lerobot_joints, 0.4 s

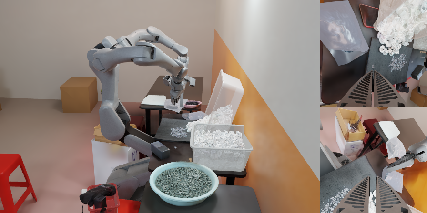R joints 31 -42 -127 -115 32 8 36, 397 89 172, -8 61 -79, 57 68 46, 17. L joints -42 61 154 -90 -147 58 0, 432 227 102, 0 -53 -85, 10 -84 53, 1. Camera 492 -1764 819, -10 93 -34, 99 10 0
{"right_j1.pos": 30.6, "right_j2.pos": -42.0, "right_j3.pos": -127.5, "right_j4.pos": -115.1, "right_j5.pos": 31.5, "right_j6.pos": 8.0, "right_j7.pos": 35.5, "right_grip.pos": 14, "left_j1.pos": -42.4, "left_j2.pos": 61.0, "left_j3.pos": 154.1, "left_j4.pos": -90.0, "left_j5.pos": -146.7, "left_j6.pos": 58.1, "left_j7.pos": 0.0, "left_grip.pos": 1}

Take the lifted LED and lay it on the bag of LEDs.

{"right_j1.pos": 30.6, "right_j2.pos": -42.0, "right_j3.pos": -127.5, "right_j4.pos": -115.1, "right_j5.pos": 31.5, "right_j6.pos": 8.0, "right_j7.pos": 35.5, "right_grip.pos": 15, "left_j1.pos": -29.3, "left_j2.pos": 38.8, "left_j3.pos": 145.0, "left_j4.pos": -68.4, "left_j5.pos": -153.8, "left_j6.pos": 60.9, "left_j7.pos": 19.6, "left_grip.pos": 0}
